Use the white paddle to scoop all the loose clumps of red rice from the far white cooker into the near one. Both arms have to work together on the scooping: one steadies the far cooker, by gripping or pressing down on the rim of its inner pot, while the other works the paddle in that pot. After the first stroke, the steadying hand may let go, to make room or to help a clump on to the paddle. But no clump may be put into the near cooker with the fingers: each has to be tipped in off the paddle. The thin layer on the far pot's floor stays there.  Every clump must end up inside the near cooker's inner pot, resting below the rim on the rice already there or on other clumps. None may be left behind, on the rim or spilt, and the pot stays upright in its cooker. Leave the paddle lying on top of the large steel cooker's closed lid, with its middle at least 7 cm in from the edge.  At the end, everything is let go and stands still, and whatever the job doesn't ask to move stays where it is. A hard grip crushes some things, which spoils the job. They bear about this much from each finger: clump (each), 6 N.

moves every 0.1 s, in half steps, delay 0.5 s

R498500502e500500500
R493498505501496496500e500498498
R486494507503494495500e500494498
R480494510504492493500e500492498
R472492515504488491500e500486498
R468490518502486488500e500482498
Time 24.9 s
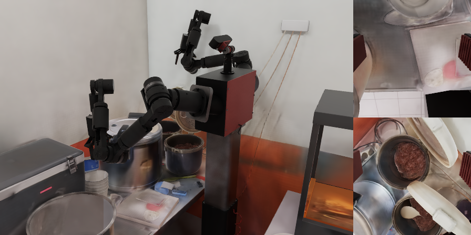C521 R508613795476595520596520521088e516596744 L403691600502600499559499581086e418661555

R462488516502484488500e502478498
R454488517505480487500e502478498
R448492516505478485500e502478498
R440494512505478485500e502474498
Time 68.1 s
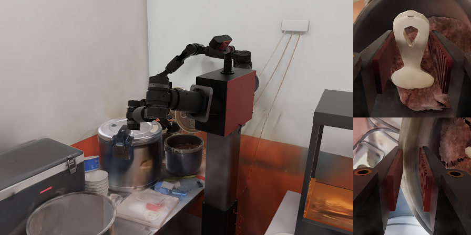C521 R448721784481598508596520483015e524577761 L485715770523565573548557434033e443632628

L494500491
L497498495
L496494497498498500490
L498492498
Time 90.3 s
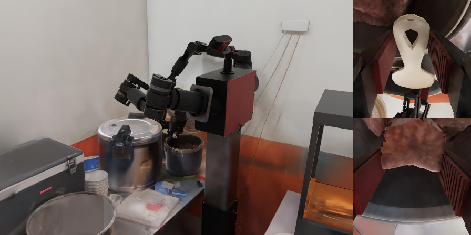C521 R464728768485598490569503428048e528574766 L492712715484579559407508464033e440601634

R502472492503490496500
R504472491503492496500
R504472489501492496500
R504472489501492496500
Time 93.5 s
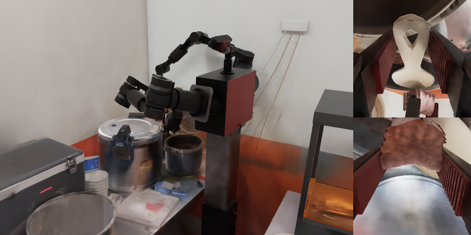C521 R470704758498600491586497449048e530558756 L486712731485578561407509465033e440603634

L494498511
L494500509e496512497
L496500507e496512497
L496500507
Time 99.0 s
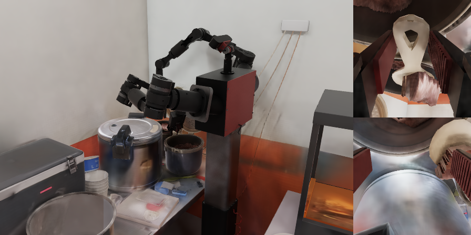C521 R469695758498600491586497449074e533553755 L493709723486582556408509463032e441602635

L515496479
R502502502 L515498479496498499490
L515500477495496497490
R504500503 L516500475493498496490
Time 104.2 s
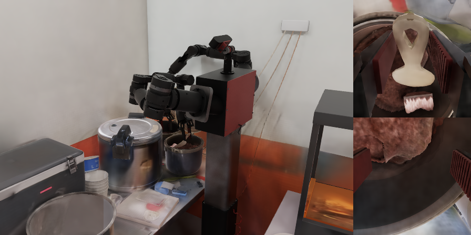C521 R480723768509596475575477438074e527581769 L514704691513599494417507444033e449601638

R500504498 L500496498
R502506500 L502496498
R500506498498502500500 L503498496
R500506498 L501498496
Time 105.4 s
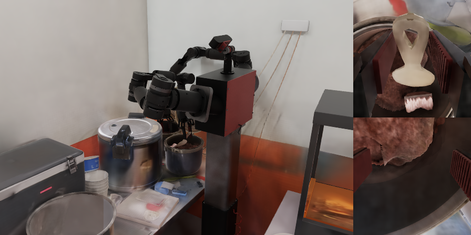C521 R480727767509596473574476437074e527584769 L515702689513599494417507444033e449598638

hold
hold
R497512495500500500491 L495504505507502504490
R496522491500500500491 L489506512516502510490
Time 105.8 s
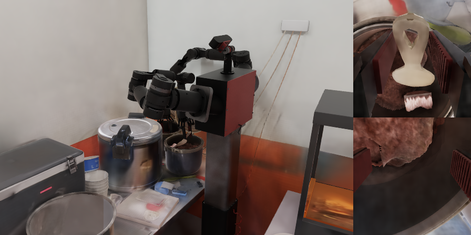C521 R480727767510596473574475438074e526586769 L515701689512599494417507444033e449597638

R494526489500500500493 L485506513520504512490
R495516493 L490504508513504507490
R495518493 L488504508515504507490
R493524492 L485506513522502513490
R494524491 L485506511522504513490
R495524493 L485506513522506513490
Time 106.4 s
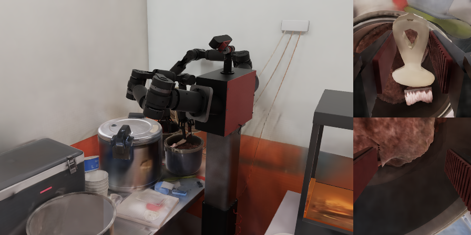C521 R480730766510596473574475438064e526588769 L514702691509600501417508445033e447595637

R495528493 L480508518525506516490
R497522495 L485506513520506512490
R499514496 L487506514515506507490e494508499
R500510500 L486508519513506507490e490514498
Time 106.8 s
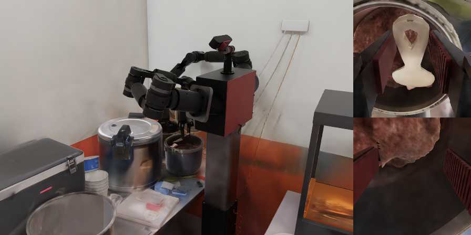C521 R479734765510596473574475438063e525592768 L511703693502599514416509447033e446592636

R500510500 L481512521513504507490
R500510500 L483512521513504507490
R500510500 L484510519511506506490
R500508500 L484510519511504504490
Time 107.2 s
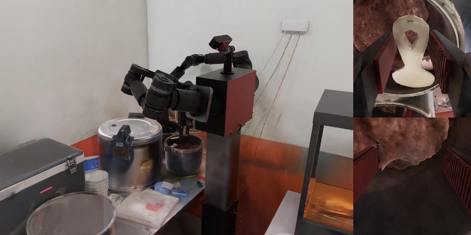C521 R478739763510596473574475438063e524597767 L508704697493595530413510451032e445590636

R500508500 L483510521511504504490
R500508500 L484510519511506506490
R500510500 L484510519511504504490
R500508498 L486510518509504504490
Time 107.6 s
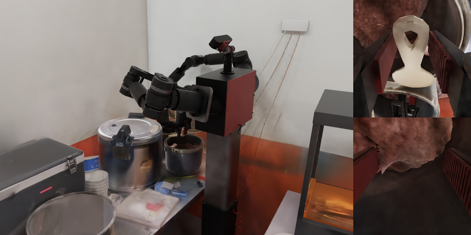C521 R478741764510596473574475437063e524598766 L504706701490592538411509455032e445591636

R500506498 L487508516507504504490
R500506500 L489506514505502503490e491522496
R500506500 L489506512505502503490e493524496
R500504500 L492508511505502503490
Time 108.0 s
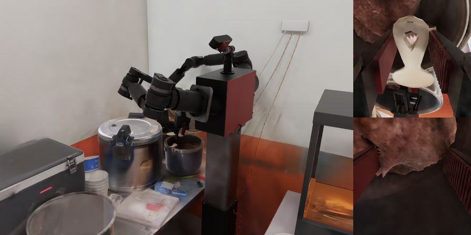C521 R478742764510596473574475437063e524600766 L501708705488588546410510458032e443593635

R500504500 L492506511505502503490
R500504500 L492506509506502501490
R500504500 L494504509506502501490
L494504509
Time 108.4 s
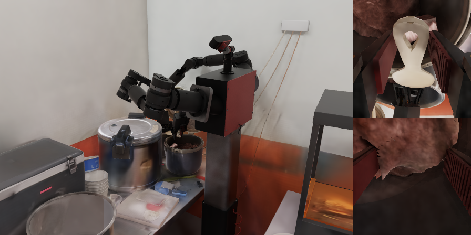C521 R478744763510596473574475437063e524601766 L499709708487585551409510461032e442596635

R498502500 L494504507504502503490
R498502500 L495504505
R500504500 L495504505504502503490
L497502505e493516496
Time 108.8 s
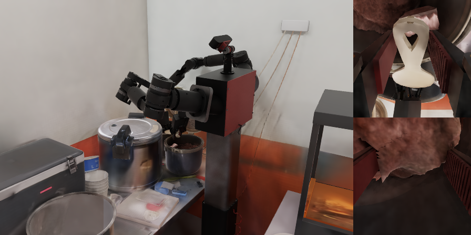C521 R478745763510596473574475437063e524602766 L497710711486582555408510462032e441599635

L497504505e493516496
R500502500 L497504504502500500490
L497502504
L497502504502502500490
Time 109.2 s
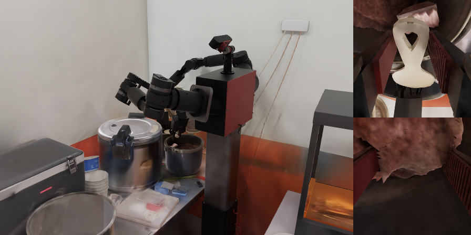C521 R478745763510596473574475437063e524603766 L496711712486581557407510463032e441600634

R500502500 L497502504
L497502504
R500502500 L497502504502500500490
L497502504
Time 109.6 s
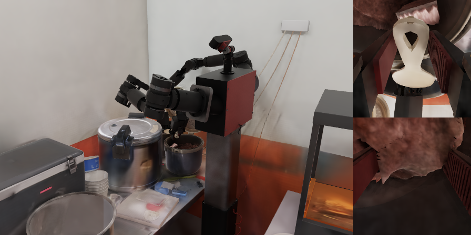C521 R478745763510596473574475437063e524603766 L495711713486580558407509464032e440602634

R500502500 L497502504504502501490
L497502504
R500502500 L495502503
L497502504502500502490
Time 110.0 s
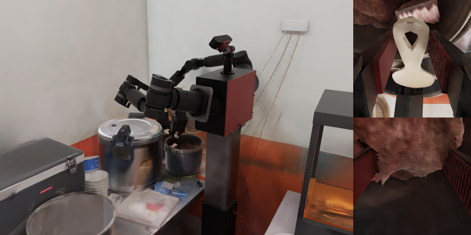C521 R478746763510596473574475437063e524603766 L495711714486579559407510465032e440602634

Le498512498
Le496510497
hold
hold
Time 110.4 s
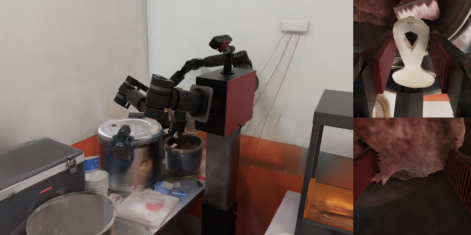C521 R478746763510596473574475437063e524603766 L494712715486578561407510466032e439604633

hold
R495502503501502504500
R491500504503502507500
R491498504503500507500
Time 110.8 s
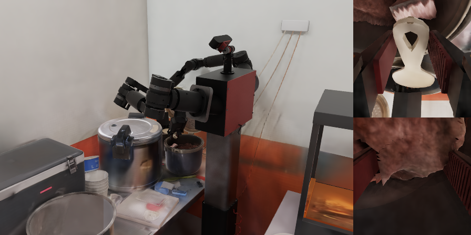C521 R478746763510596473574475437063e524603766 L493712715485578561407509465032e439605633

R489498506503500507500
R491498506
R491498504503502505500
R493500503
R495498503502500502500
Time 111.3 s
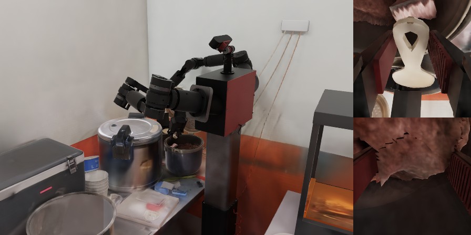C521 R477747763507596474574477437063e524602766 L493712715485578561407509465032e439605633

R495498505501500504500
R495498503
R495500503502500502500
R495500503501500504500
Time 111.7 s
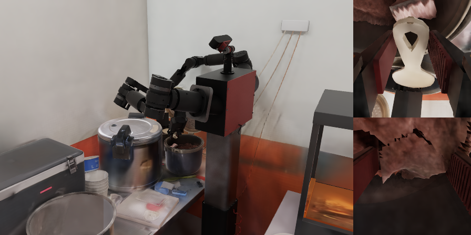C521 R475747764503597475574481436063e524599767 L493712715485578561407509465032e439605633

R495498503
R495498503502502502500
R495500503
R495500503502500502500
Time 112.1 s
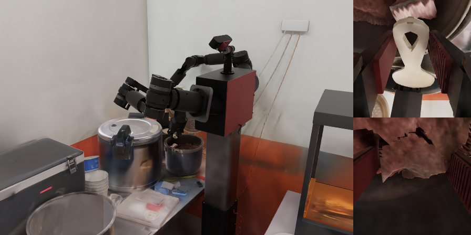C521 R474746765501597476575483436063e524598768 L493712715485578561407509465032e439605633

R495500503501500504500
R495498503
R495498503502502502500
R495500503
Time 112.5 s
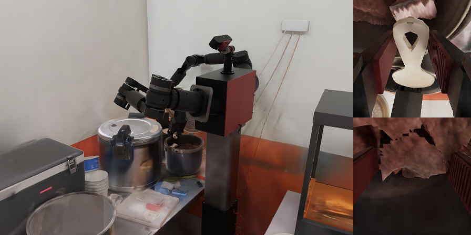C521 R473746765499597477575486435063e525597768 L493712715485578561407509465032e439605633

hold
hold
hold
hold
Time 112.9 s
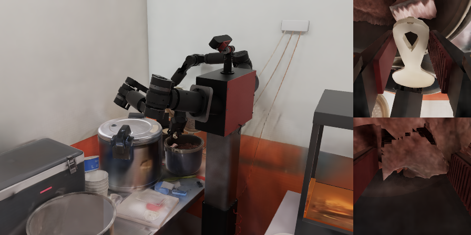C521 R472746765497597477575488435063e525596769 L493712715485578561407509465032e439605633

R502502500502502500500
R504502501504504501500
R504502501506506501500
R504502501506506501500
